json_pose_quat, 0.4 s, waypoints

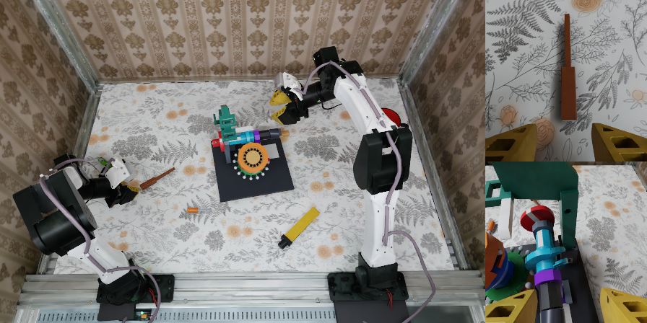R 442 -74 206, 0 86 -51, 100 1 1, 43. L 293 351 46, 43 -57 -70, -83 -55 -7, 36. Camera -161 0 965, 50 2 -87, 0 -100 -2
{"right": {"position": [0.442, -0.074, 0.206], "rotation": [0.350, -0.608, -0.619, -0.353], "gripper": 0.043}, "left": {"position": [0.293, 0.351, 0.046], "rotation": [0.153, 0.805, -0.451, 0.353], "gripper": 0.036}}

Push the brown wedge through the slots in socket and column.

{"right": {"gripper": 0.044}, "left": {"position": [0.307, 0.327, 0.017], "rotation": [0.194, 0.811, -0.429, 0.348], "gripper": 0.035}}
